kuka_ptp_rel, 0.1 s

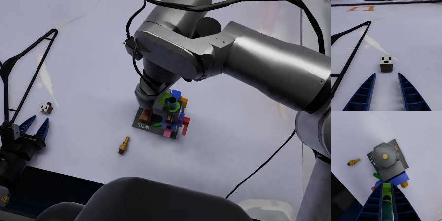R joints -123 -35 86 -77 64 -79 102, 386 56 233, 10 13 -99, 84 -55 1, 15. L joints 3 94 -74 -108 -81 65 -72, 284 470 22, 94 1 -34, 2 -100 0, 44. Camera 127 -17 776, 36 8 -93, 22 -98 0

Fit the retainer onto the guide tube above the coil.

R: PTP_REL {A1 0.00, A2 -0.42, A3 0.01, A4 -0.72, A5 0.02, A6 0.14, A7 0.33}
R: GRIP(0.0)
L: GRIP(44.0)
